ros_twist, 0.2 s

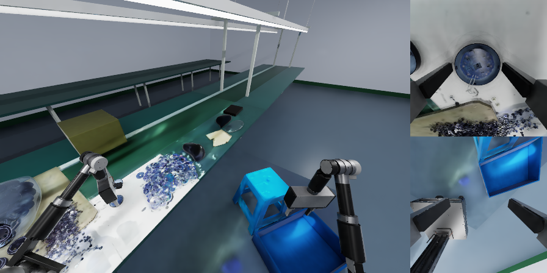R 452 -412 55, -2 -1 -100, 0 -100 1, 82. L 538 463 25, 0 0 -100, -80 -60 0, 69. Base. Camera 138 -1 700, 82 0 -58, 0 -100 0

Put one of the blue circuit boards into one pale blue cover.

right_twist: {linear: {x: 0.000, y: 0.000, z: 0.000}, angular: {x: 0.00, y: 0.00, z: 0.00}}
right_gripper: {position: 0.082}
left_twist: {linear: {x: 0.000, y: 0.000, z: 0.000}, angular: {x: 0.00, y: 0.00, z: 0.00}}
left_gripper: {position: 0.081}
cmd_vel: {linear: {x: 0.000, y: 0.000}, angular: {z: 0.00}}
